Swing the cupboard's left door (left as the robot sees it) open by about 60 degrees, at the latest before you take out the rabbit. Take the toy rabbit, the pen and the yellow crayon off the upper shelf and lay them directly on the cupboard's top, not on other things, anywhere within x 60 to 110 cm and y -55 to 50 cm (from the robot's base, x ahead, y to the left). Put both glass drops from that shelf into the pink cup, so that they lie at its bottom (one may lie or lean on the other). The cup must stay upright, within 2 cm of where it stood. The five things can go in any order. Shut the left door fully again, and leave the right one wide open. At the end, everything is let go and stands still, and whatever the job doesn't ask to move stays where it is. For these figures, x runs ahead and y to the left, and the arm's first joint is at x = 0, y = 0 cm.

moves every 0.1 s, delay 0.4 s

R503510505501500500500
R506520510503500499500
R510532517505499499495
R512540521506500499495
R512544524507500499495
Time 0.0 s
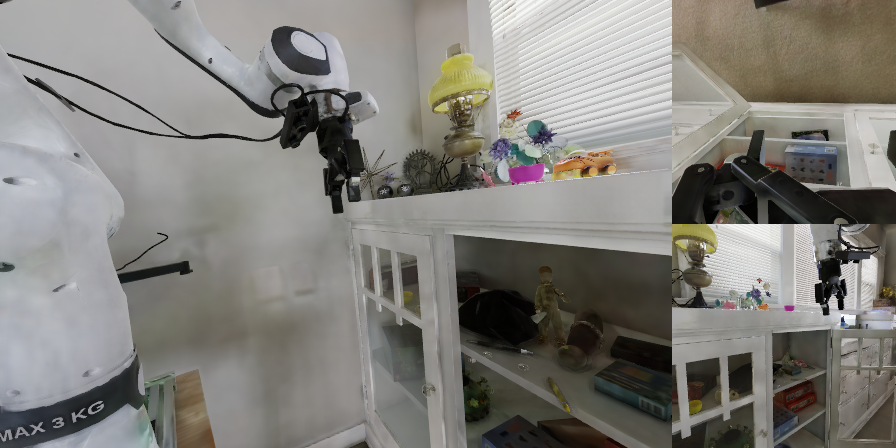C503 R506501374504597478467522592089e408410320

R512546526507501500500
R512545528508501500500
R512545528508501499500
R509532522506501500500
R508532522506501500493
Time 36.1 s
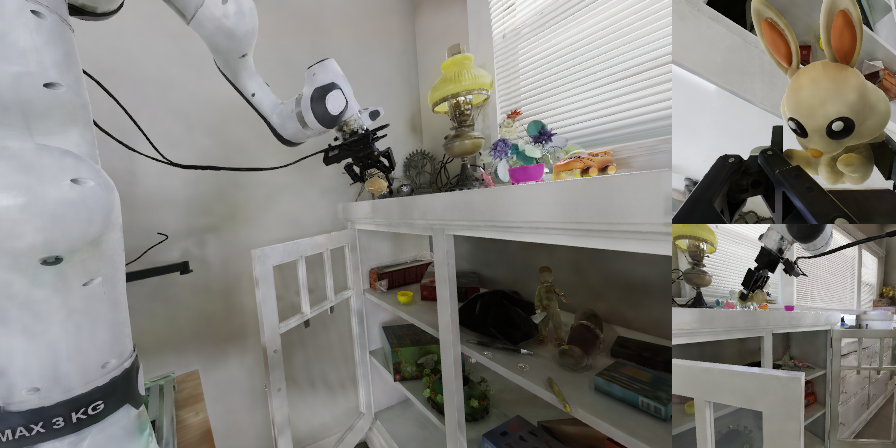C503 R537486446542580542418514555064e433410335

R542497520504496495490
R535498517503497495490
R537501518503497495490
R537503520504497494490
R538503522504496494490
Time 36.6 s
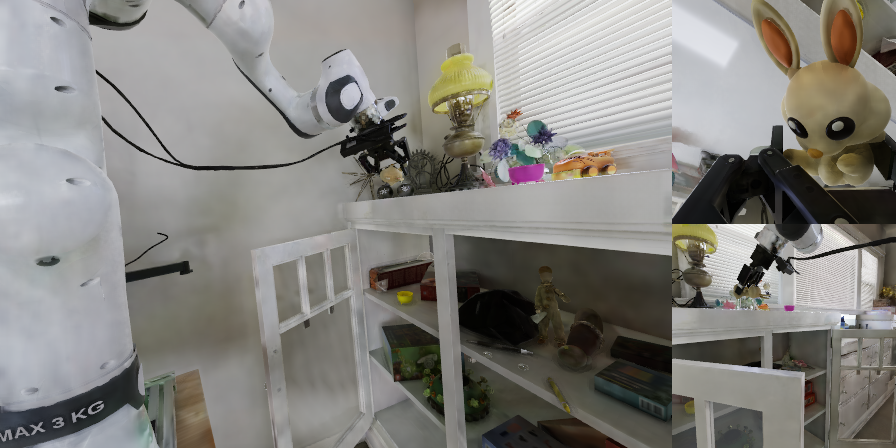C503 R549481449544577545417516554064e438412339

R531503518503497495490
R523509518502497496490
R515512517501497497490
R510514517501496497490
R507513515500496498490
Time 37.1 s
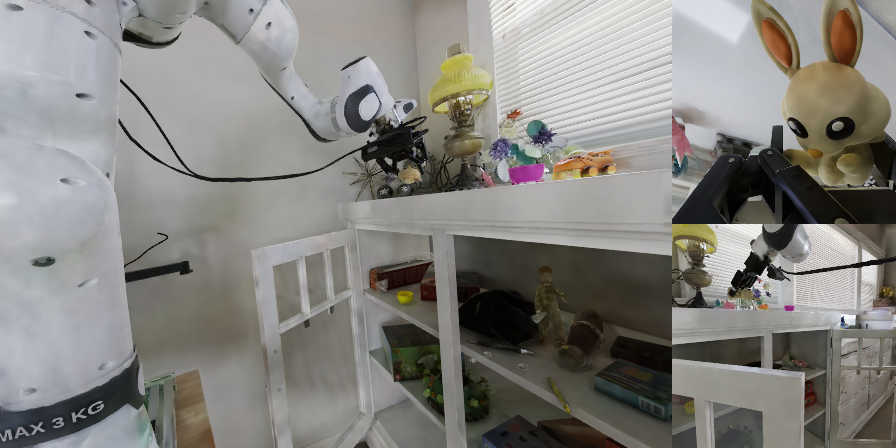C503 R562482453548573549418517555064e447415346

R506511513500497498490
R504506510500497498490
R501504509500497498490
R500505507500497498490
R499506507500497498490
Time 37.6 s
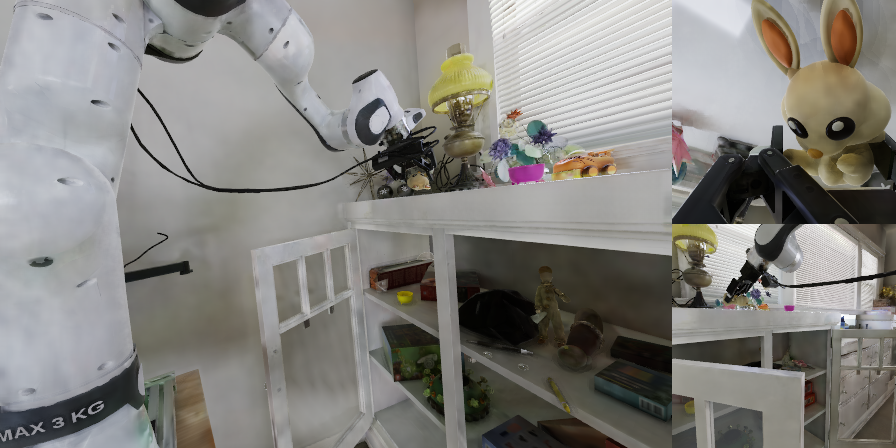C503 R568487457549571550418517555064e452419350

R498508506500497498490
R498507506500497498490
R497505506500497498490
R497502505500497498490
R496502504500497498522
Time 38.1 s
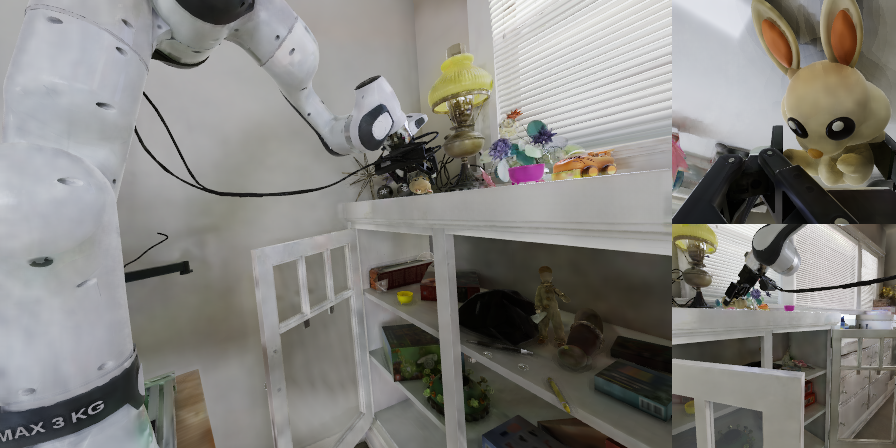C503 R570490458549571550418517555064e454420352

R496502504500497498522
R496502504500497499522
R496502503500497499514
R497501501500498499505
hold
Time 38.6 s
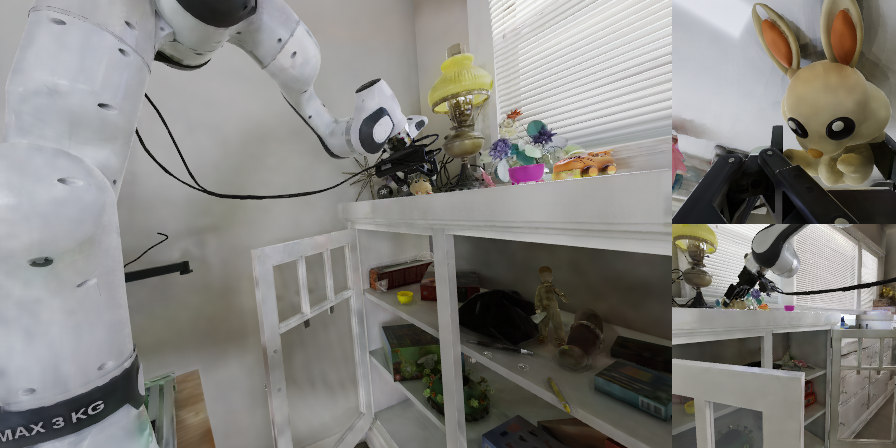C503 R570491459549571550418518555068e455421353

R498500499
R498500499
R498500499
R498500499
R499499499
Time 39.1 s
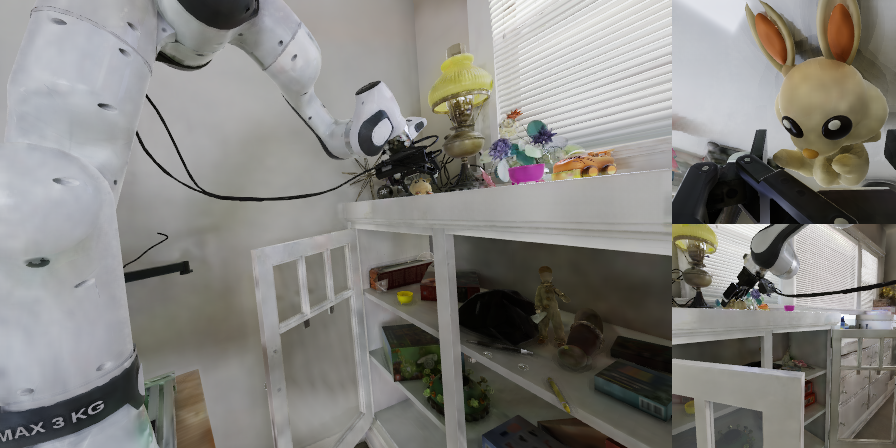C503 R570491460549570552417519553086e455421352

R499499499
R499499499
R499499499
R499499499
R499499499
R499499499
R499499499
R499499499
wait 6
R495491495
R490481490
R483469482
R477460475
R470466467499501504491
R466475461498501507491
R467486461498501508493
R467496459498501509486
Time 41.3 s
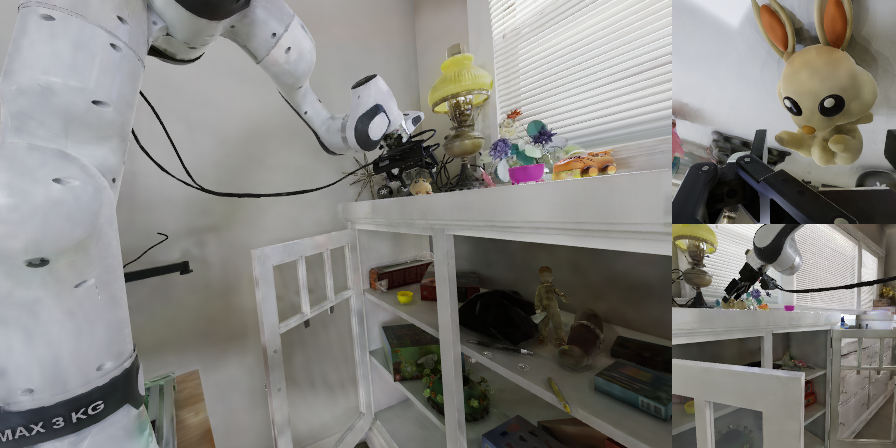C503 R568486458550569552418519553086e452419350

R467502459498502509486
R466505457498502510487
R473505467498501508500
R474507466498501507488
R476510464498502508488
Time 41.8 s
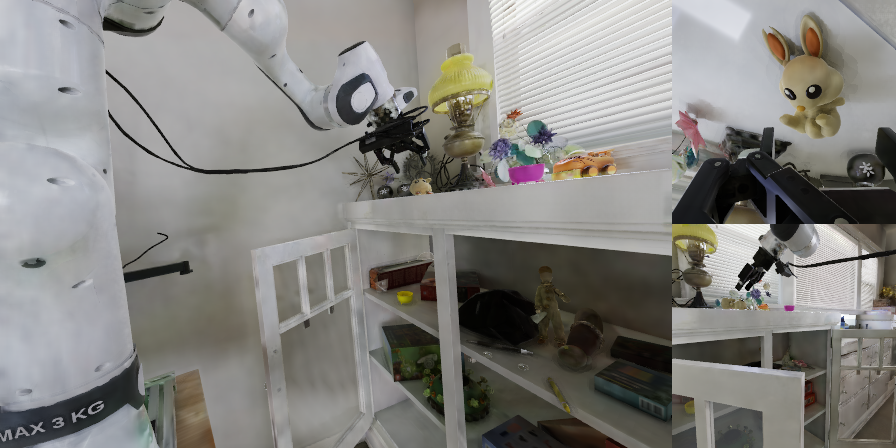C503 R558476445546572551418514555071e441412340

R475514459498503509491
R481511467498502507500
R484516467497502505494
R487522468497502505494
R488529465496502506500
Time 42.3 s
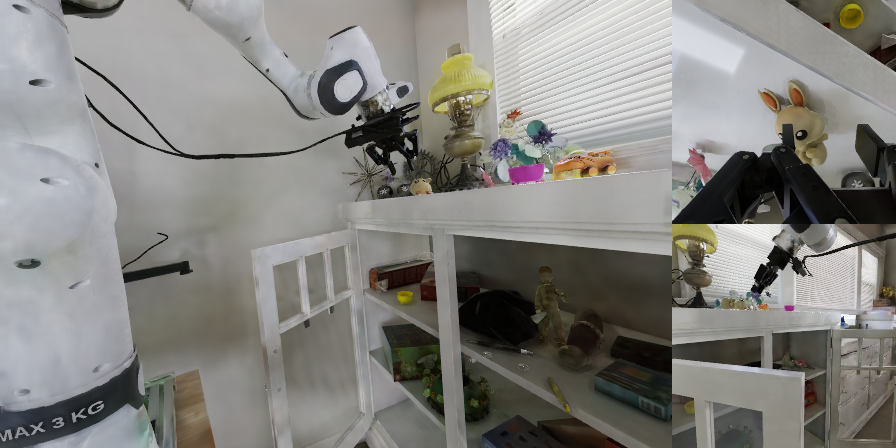C503 R549479433541577549419506558050e431409332

R492523472497502505500
R496525474497502504500
R499528476497502503500
R501534475496502502500
R503527481497501501500
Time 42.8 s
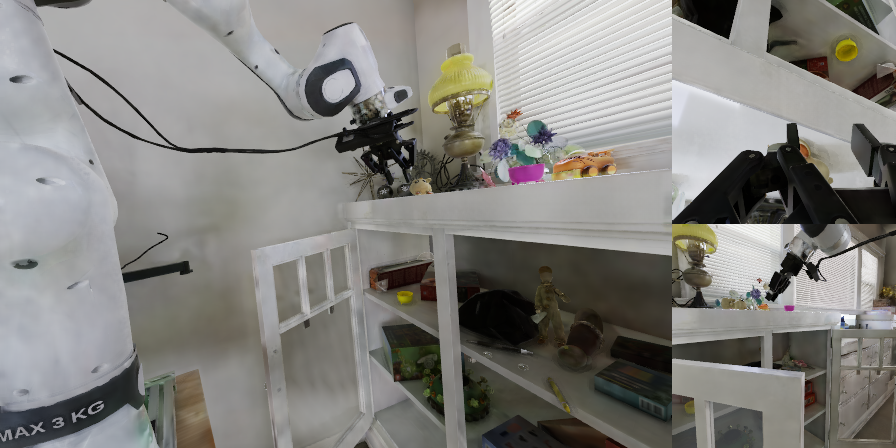C503 R543487421537581545421503561044e426408327

R506529482497502500500
R509532483497502499500
R512539481496502499500
R513532486497502499500
R514534486496502499500
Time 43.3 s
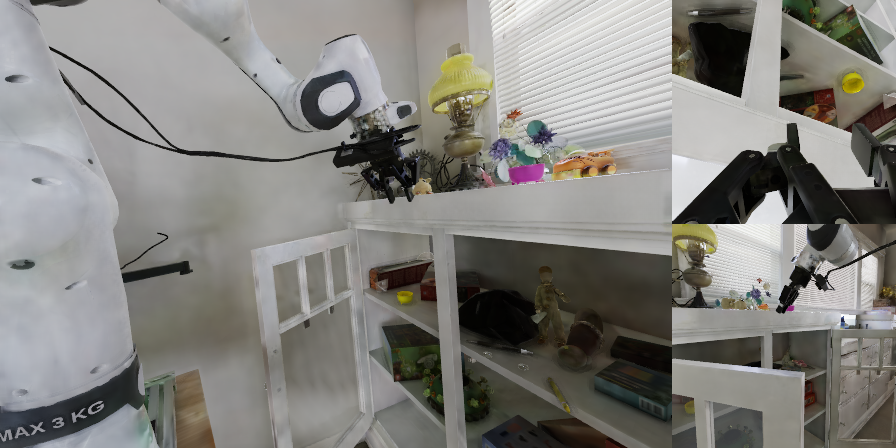C503 R541499412535585540422502563044e425408326

R515536486496502499500
R515541483496502500500
R514533487497502500500
R515535486496502499500
R515536485496502499500
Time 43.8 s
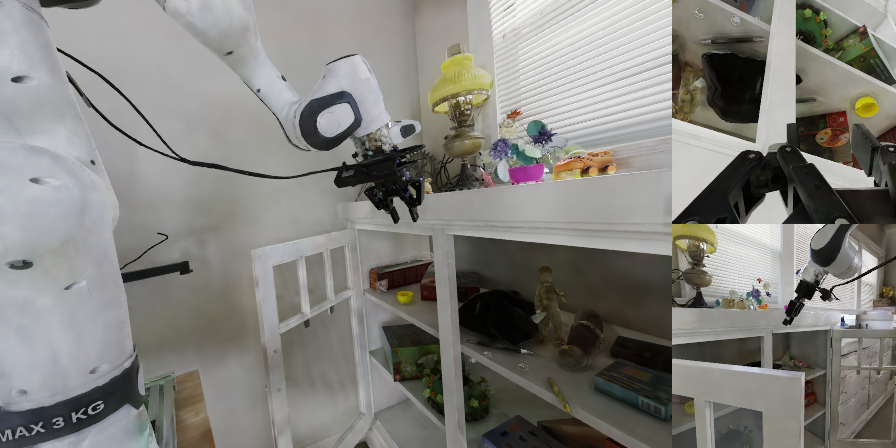C503 R541511405536586536424504565044e428409328

R515541483496502499500
R514533487496502499500
R515535486496502499500
R515537486496502499500
R515542483495502499500
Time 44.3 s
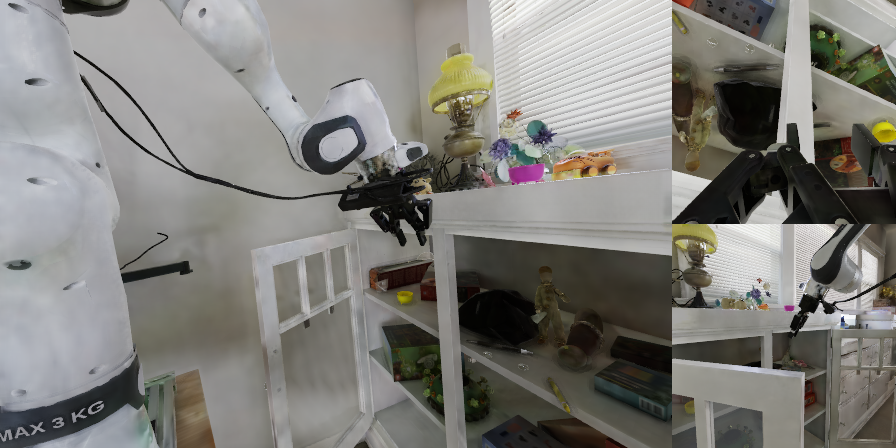C503 R543524398536588531426507566044e434410331

R514535486496501499500
R516536486496501500500
R518538485497501500500
R520541484497502499500
R519534490497501499500
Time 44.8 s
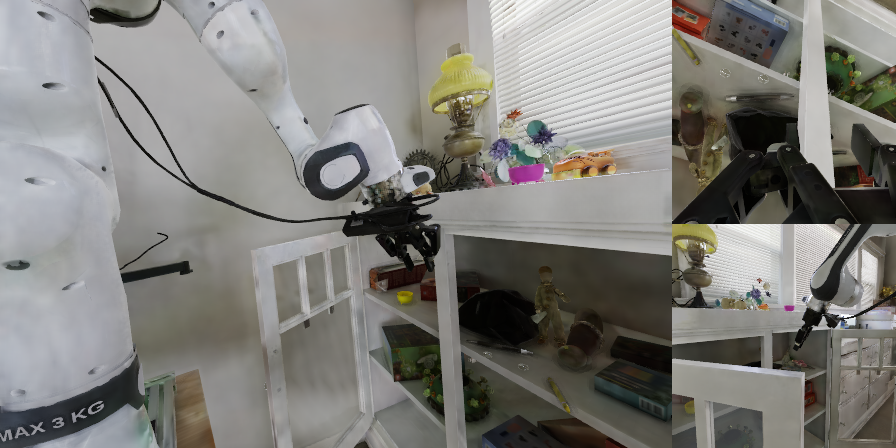C503 R544537392536590526428510568044e441412336

R523535492
R528536492
R532539490500501499500
R530533492
R535533493502501499500
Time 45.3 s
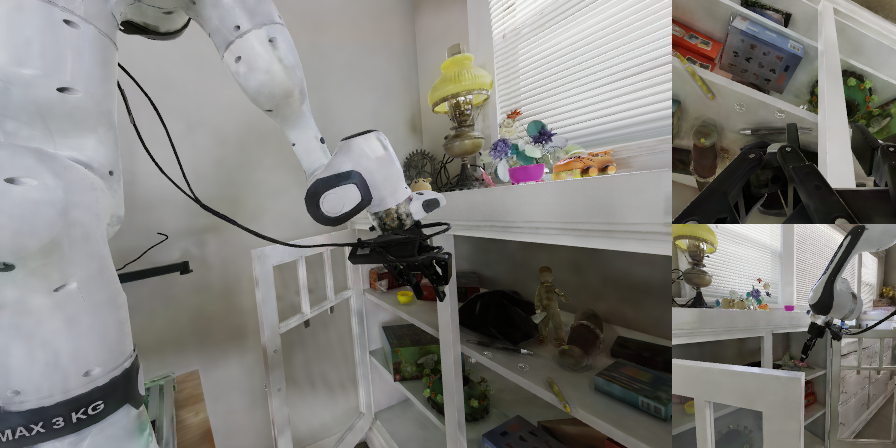C503 R546550383536591521429512569044e450415339

R539533494503500499500
R543534492504499499500
R538528495504499499500
R543527495505499498500
R547526496506498498500
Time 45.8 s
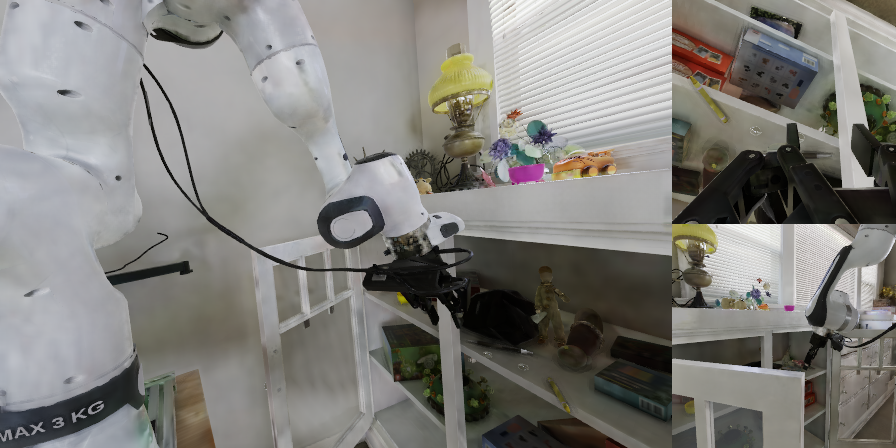C503 R551561377536591519430513570044e462421338

R552527495507497497500
R545522497506497497500
R547523496507497497500
R549523496508497498500
R554523496509497498500
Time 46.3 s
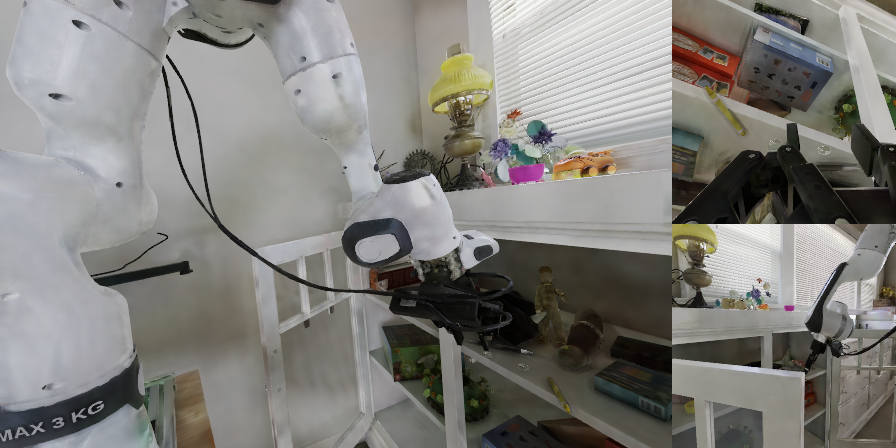C503 R561569371536591523429510570044e475428330

R546520497508497498500
R546521498508497499500
R544521501508497499500
R544520502508497499500
R541519502507497499500
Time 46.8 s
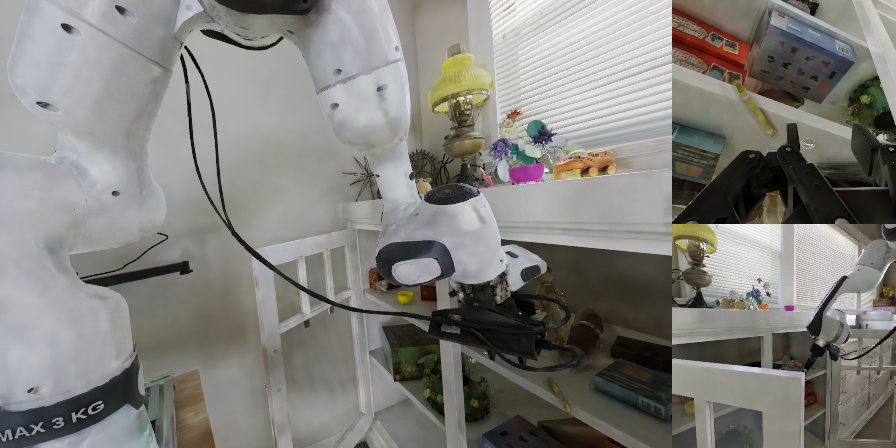C503 R574575367537588529428507569044e485438319

R534517502506497499500
R528516506504497500500
R524514509504498500500
R522513511503498500500
R520512511502498500500
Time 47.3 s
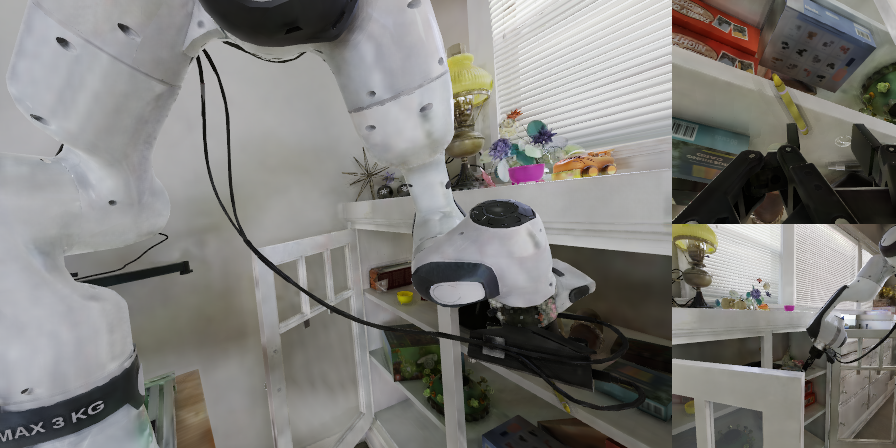C503 R586580364537586536427503568044e491447312

R519512511
R518513510
R518514508
R516514506
R513513503
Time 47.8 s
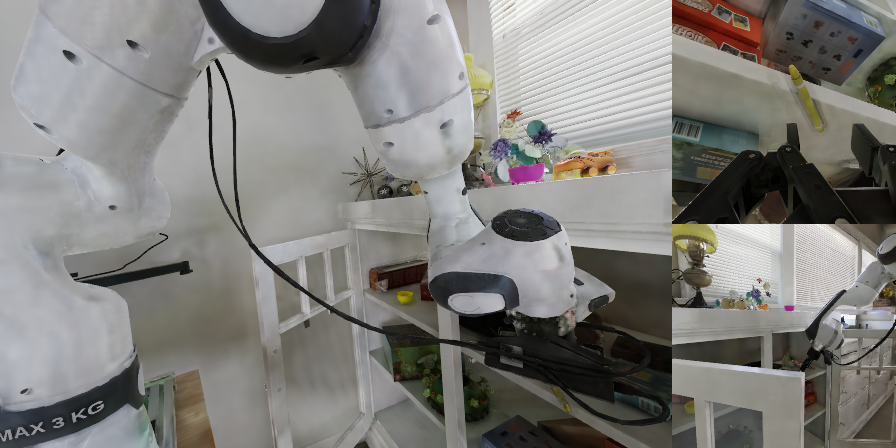C503 R591582366537584539427501568044e494453311

R511512502
R510511501
R509510501
R509510501
R508509501
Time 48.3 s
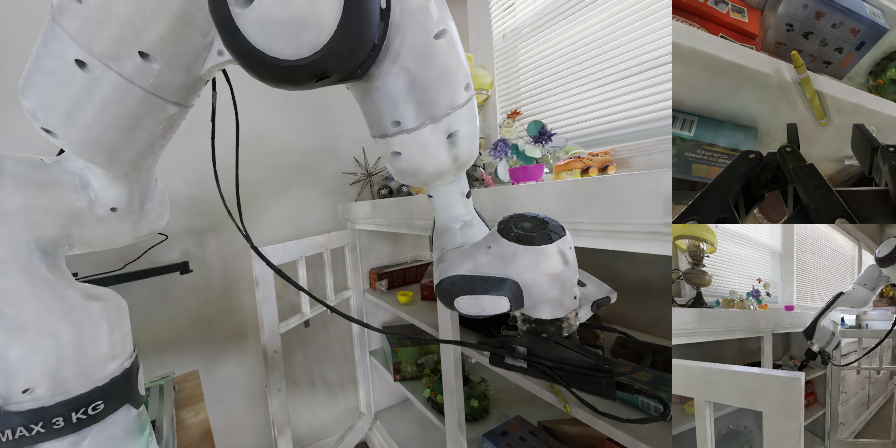C503 R594583368538584540426501568044e495455312

R505506501
R503503501
hold
hold
R499498500
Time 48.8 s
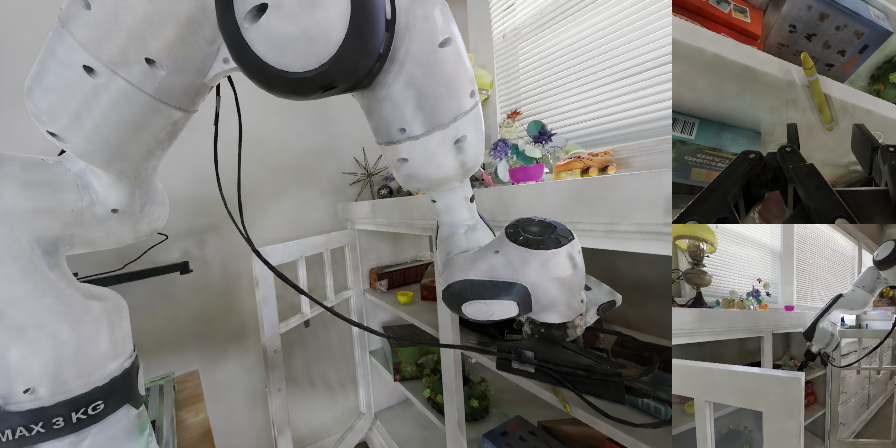C503 R595585368537584540425501566044e496457312

R498498500
R498498500
R498498500
R498498500
R498498500
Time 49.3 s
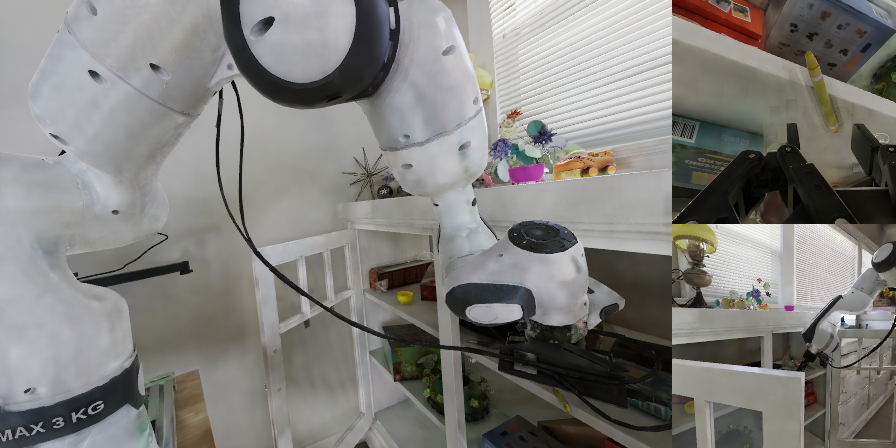C503 R596586368537584540426501567044e497459313

R498498500
R498498500
R498503500
R498507500
R498509500
R498512500
R499514500
R500515499
R501515499
R503514499
R504511499
R506509499
R507507499
R507506499
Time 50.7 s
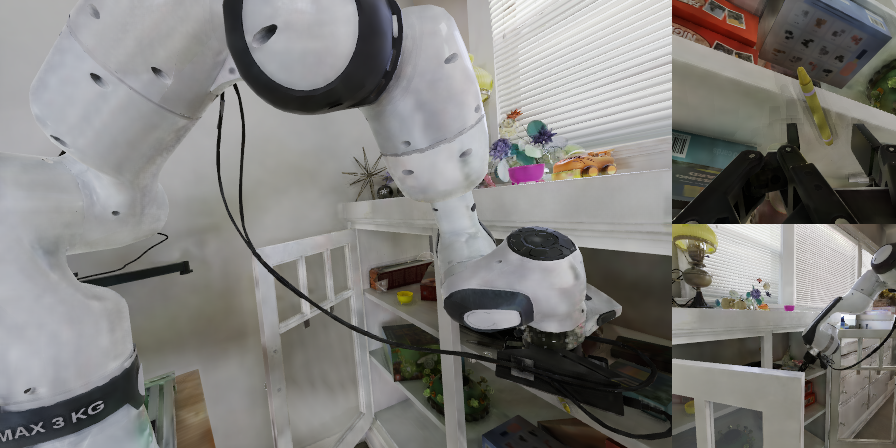C503 R595589369535585540425500566044e497460313

R507506499500500497460
R507506499500500497460
R507506499500500497460
R505504499501500498470
R503502500501500498479
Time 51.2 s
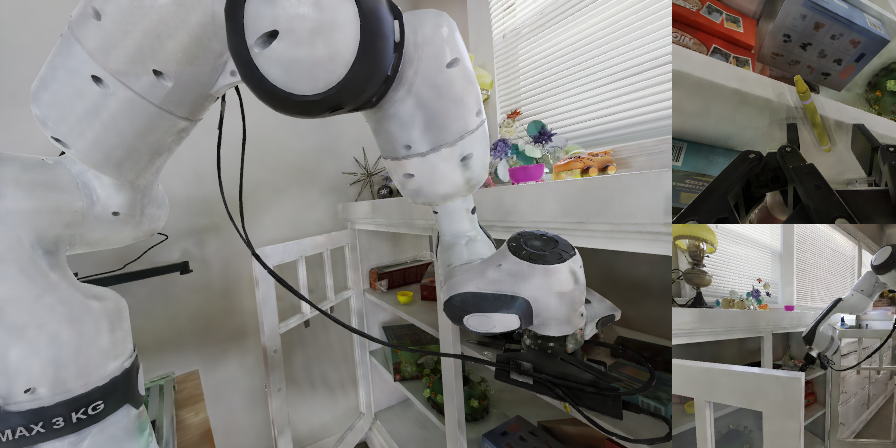C503 R594590369535585540425499566042e498461313

R501502500501500499489
R500502500500499499494
R499502500500499499494
R499502500500499499494
R499502500
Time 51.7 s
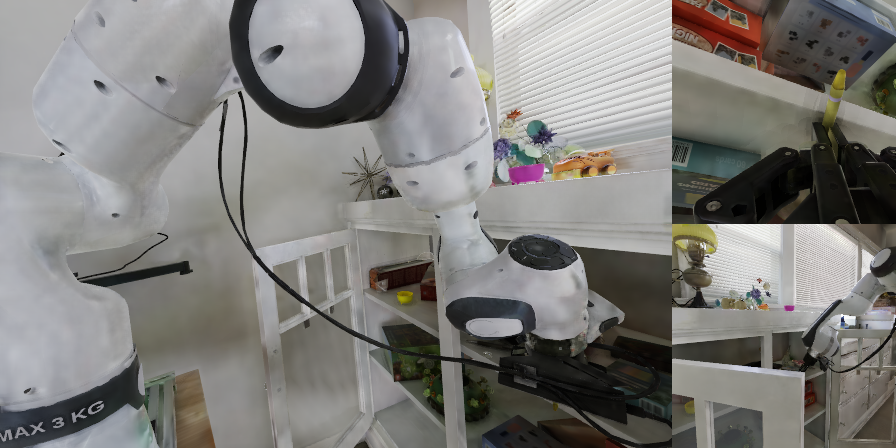C503 R596591368537584540426501567007e498462312

R499502500
R499502500
R499502500
R499502500
R499502500
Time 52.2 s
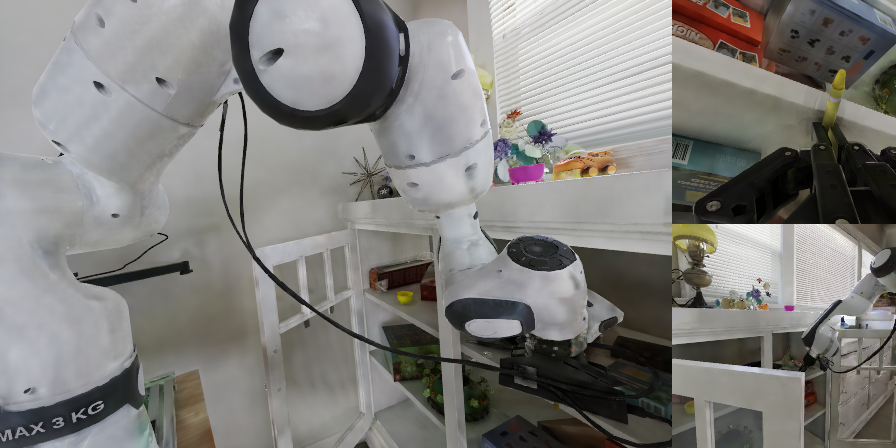C503 R596591369537584540425502566007e498463312

R498502500
R498502500
R498502500
R498502500
R498502500
R498502500
R498502500
R498502500
R498502500
R498502500
R498502500
R495492497
R492483495
R480475491499503502494
R467469488498505504494
R460466487497506505494
R451464490496509507494
R445463493495513508494
R440463495493516509494
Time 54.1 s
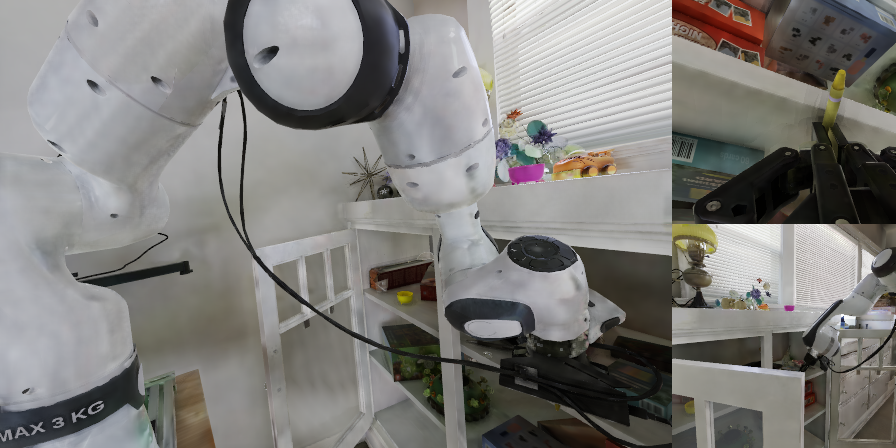C503 R596590367538583540426502567007e498461311

R449468494493513508494
R446457494492515508494
R442446494492517509494
R443430495493517508494
R455437496495513506494
